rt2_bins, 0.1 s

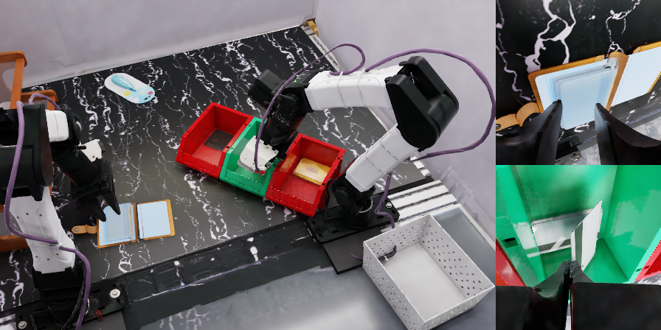R 222 -199 76, 25 21 -94, 71 62 33, 1. L 203 196 34, -7 -33 -94, -12 -93 34, 31. Camera -579 169 964, 63 -24 -74, -36 -93 0

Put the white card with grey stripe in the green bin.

0 128 128 128 128 128 128 255 128 128 128 128 128 128 164
